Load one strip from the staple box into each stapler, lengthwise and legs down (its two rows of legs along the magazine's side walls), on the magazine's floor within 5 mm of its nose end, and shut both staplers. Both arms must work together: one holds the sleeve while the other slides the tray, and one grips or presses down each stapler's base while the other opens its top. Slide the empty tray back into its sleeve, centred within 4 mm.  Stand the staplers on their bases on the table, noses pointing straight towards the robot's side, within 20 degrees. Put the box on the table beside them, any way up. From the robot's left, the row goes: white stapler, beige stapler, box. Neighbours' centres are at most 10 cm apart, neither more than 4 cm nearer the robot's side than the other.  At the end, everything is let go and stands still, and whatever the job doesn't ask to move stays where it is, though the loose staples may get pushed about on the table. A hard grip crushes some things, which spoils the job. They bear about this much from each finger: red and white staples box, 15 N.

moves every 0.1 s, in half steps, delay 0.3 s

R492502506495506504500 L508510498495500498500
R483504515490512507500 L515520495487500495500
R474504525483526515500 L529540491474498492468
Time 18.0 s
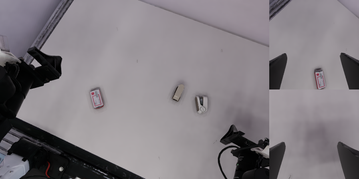C572 R594666264548523585587501451094 L433632317505537593593463509094

R470496536478536519500 L534552489466494489468
R476492538475546522500 L538560487457492489477
R480506524470554525500 L536552488457488487500
R482526513464558527500 L536544488456486490500
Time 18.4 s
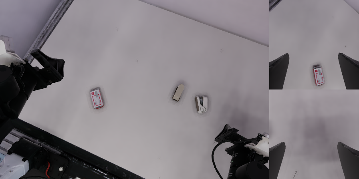C572 R590668265548529583587501450094 L436634316508540591592463509086

R480534505462558528500 L537540485456488491500
R477530502463558530500 L540544486455490494500
R474524501465556529500 L539548484454494497500
R471520500468556530500 L542550481453496498500
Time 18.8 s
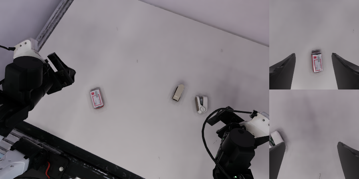C572 R583665276557544570576505435094 L444649314508565575591465520062

R468518497470554529500 L544546482452500500500
R466518494470552529500 L544544482453502502500
R465516492470552529500 L544544482452504505500
R462514493472550530500 L544546480453506508500
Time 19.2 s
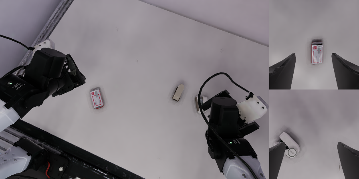C572 R577667283560562550559507420094 L450659311506582557592473530062

R455514494474548534500 L543544478452508511500
R454514495475548536500 L540542477455510512500
R454512495476548538500 L536538479456510514500
R452510496478546539500 L528530479464508512500
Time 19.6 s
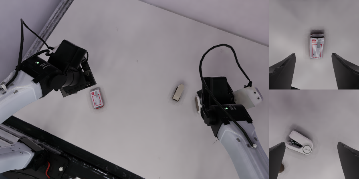C572 R572669289558575531538508408094 L456668309503594535594485532062

R451510494479546540500 L520522482470508512500
R451508494481546540500 L510506482479504507500
R452508496482546541500 L501494488487502506500
R450508497483546541500 L498488492493500503500
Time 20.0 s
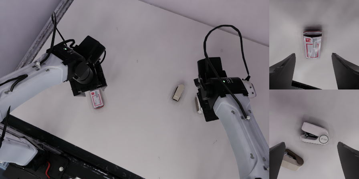C572 R566670295549585518520509402094 L462675307499599516596496529062

R453508498484546542500 L497488495
R454506501486546542500 L497488495
R459504501490544540500 L498488496
R470502492489536529500 L498492496
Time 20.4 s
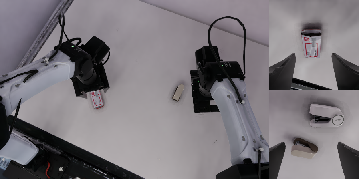C572 R557672301530595508498509400094 L463678306497600509596501528062

R473502488490532527500 L498496496
R477500493491528524500 L498500496
R481500498492526521500
R486502498493524519500
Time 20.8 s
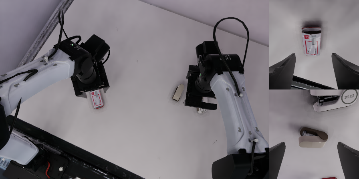C572 R551673305515599505481507402094 L463676306496600508596501528062

R492502493491518513500
R492500493492518512500
R493502494492516512500
R492502497492518512500
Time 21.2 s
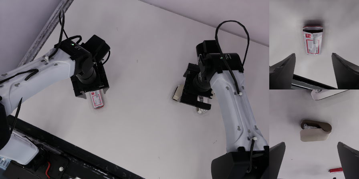C572 R547673307504600505470506405094 L463676305495600507596502528062

R495502498494516511500
R498502496494514507500
R504500494495510504500
R507502492495508503500
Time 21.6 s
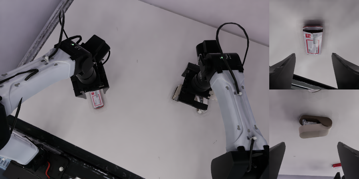C572 R545673308498600504464503407094 L463676305495600507596502528062

R508502490494506501500
R509502487492506502500
R508502488493504499500
R505502487493502499500
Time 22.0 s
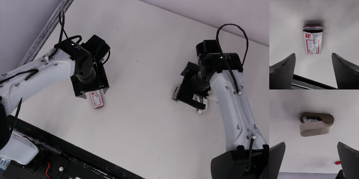C572 R544673309496600505461503408094 L463676305495600507596502528062

R501502488493500499500
R500502491
R500502496
hold
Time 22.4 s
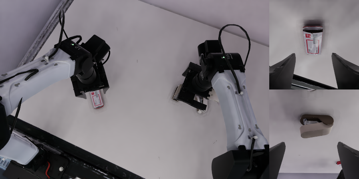C572 R545673308496600504459502409094 L463676305495600507596502528062

hold
R500498504
R500498504
hold
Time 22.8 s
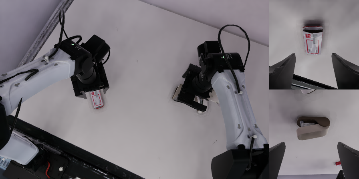C572 R545673307496600501459499409094 L463676305495600507596502528062

hold
hold
hold
R493512494497498495492 L497510499495500498500
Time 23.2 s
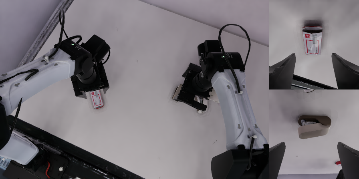C572 R545673308496600502459500409094 L463676305496600507596502528062

R488520492496498491492 L495520498490500498500
R490538492495498489494 L494532496485500496500
R490550492496498491500 L495540494482502495500
R490550492497498493500 L493532494484502494500
R491548500 L494530492489502496500
R494538507 L493526490492502497500
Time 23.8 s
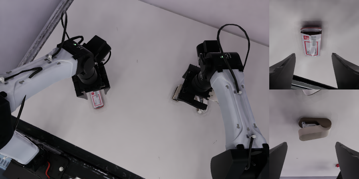C572 R545674307499600501459500409087 L464679305496600504596503528062

R493536508 L492526488495502498500
R492534506 L489530485493502499500
R492528506 L486528484492502502500
R492526506 L486528484492502502500
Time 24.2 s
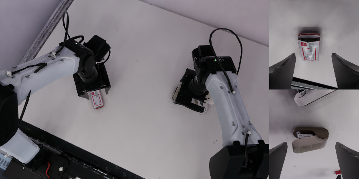C572 R545680306501600499460499408087 L464682306499600501596501528062

R491530504 L485528487494502501500
R491532500 L484530485494502501500
R491530500 L484526485495502503500
R491524500 L484522485493502503500
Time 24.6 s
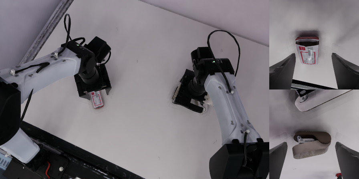C572 R545682306501600500460500408087 L465684306500600501596500527062

R492518502 L484516485493500503500
R492514502 L484514485493500503500
R491514500 L484512485495500503500
R491514500 L484512485495500503500
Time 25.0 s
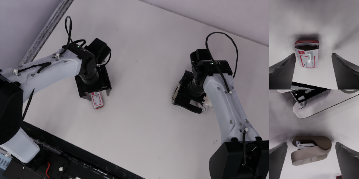C572 R545685306501600500460500408087 L465686306500600501596500527062

R493512499 L485512487495500503500
R494506501 L490506492
L494502496
hold
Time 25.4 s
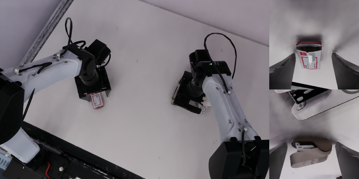C572 R545686306501600500460500408087 L464687305499600500596501527062

hold
hold
hold
hold
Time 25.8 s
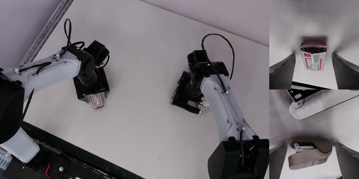C572 R544687307501600500460501408087 L463688304498600498596502527062

R502500499498500501495 L501498502500500500495
R502500499498500501495 L501498502500500500495
R502498499498500501493 L501498502500500500493
R501498497498500501493 L501498502500500500493
R502498499498500501493 L501498502500500500493
R502498499498500501493 L501498502500500500493
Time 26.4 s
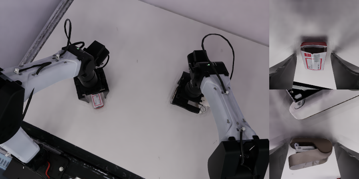C572 R544687307501600500460501408083 L463688304498600498596502527058

R502498499498500501493 L501498502500500500493
R501498497500500500493 L501498502500500500493
R501498497500500500493 L501498502500500500493
R501498497500500500493 L503498501500500500493
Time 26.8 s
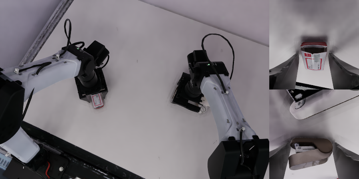C572 R544687307501600500460501408073 L463688304498600498596502527048

R501498497500500500493 L503498501500500500493
R501498497500500500493 L503498501502500499493
R499498498501500502495 L503498503502500499493
R499500498500500500495 L503498503502500499495
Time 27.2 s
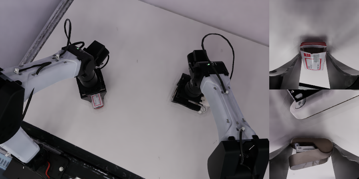C572 R544687307501600500460501408066 L463688304498600498596502527039

R499500498500500500506 L501498502500500500495
L501498502500500500506
hold
hold
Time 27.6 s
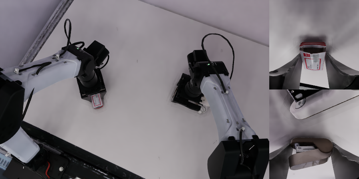C572 R544687307501600500460501408066 L463688304498600498596502527037

hold
hold
R499484498 L500488500
R499470498 L500476500
R496460495498498501500 L497468499500508500500
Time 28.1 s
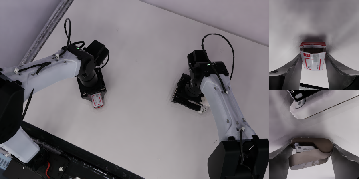C572 R544687307501600500460501408066 L463687304499600498596502527037

R494450496500496500500 L495464498500514500500
R480452494503488501500 L488462497500526500500
R468456497507480501500 L481458498500538500500
R446460488510464502500 L479456498502546499500
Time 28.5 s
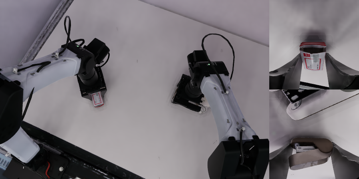C572 R544686305501600498460498408066 L463685305499600498597502526037

R426460479510454502500 L476454500501550497500
R415460473510446502500 L474452501503552497500
R412458481515442504500 L475450503503554497500
R415462482515440504500 L474452501504556498500
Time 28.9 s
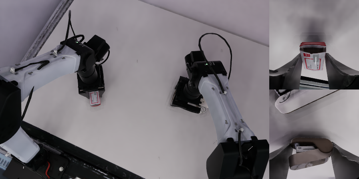C572 R540686301502600494467495406066 L462682305498600497599502510037

R416464481515440504500 L476452500504556498500
R416466484516442506500 L478456499502550499500
R415466482516442506500 L479460498502544499500
R415466482516442506500 L485468500502530499500
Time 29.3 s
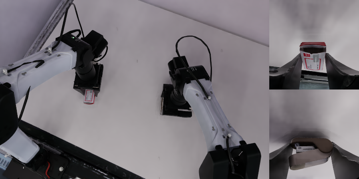C572 R528685294502600493493493400066 L459677306498600498599502486037

R415466482514440507500 L488474499503520497500
R416466484514442507500 L491478500503510497500
R423466485514446507500 L494480501505506496500
R441468496514460507500 L496482500505502497500
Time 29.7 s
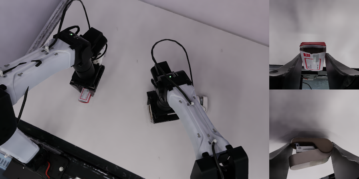C572 R516685287503600493520493402066 L457674306498600497595501467037

R453468502514468507500 L496482502505502497500
R457468507514472507500 L497484499
R466468513515458509500 L497492499
R470468516513442509500
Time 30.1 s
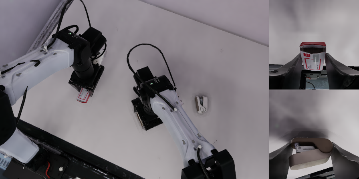C572 R507684281503600494543493410066 L456673307498600497593501464037

R477468522513410509500
R481468526511382510500
R483482516506360508500
R488500503501348502500
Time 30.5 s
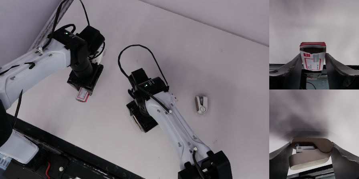C572 R504683280502600495558495419066 L456671307499600499593500464037

R493504494498342501500
R494500496500338500500
R495494503501338502500
R495492509502338504500
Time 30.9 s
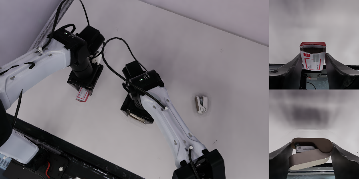C572 R503681282500600499594500465066 L456671307499600499593500464037

R495494513502338504500 L499504498
R495496513502338504500
R494496516502360504500
R491498515504380505500
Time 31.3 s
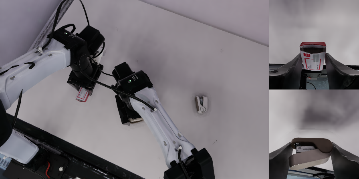C572 R504681280500600497593501537066 L456671307499600499593500464037

R493506514504420505500
R491510515507450506500
R481498526513472509500
R477494531516484510500
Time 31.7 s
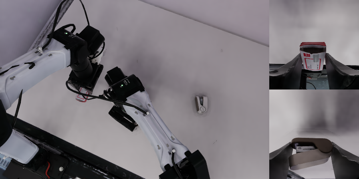C572 R505682279503600494553504584066 L456671307499600499593500464037

R477490531516490510500
R477492526515492509500
R477496526515494509500
R477502526515494509500
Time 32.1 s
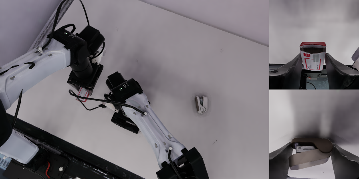C572 R507686279504600491541506591066 L456671307499600499593500464037

R477502526513494509500
R477500526513494509500
R477500526513494509500
R477500526513494509500
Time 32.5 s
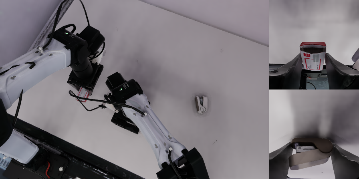C572 R507686279504600492541505591066 L456671307499600499593501464037

R477500526513496509500
R477500526513496509500
R478500523510496508500
R481498520510496507500
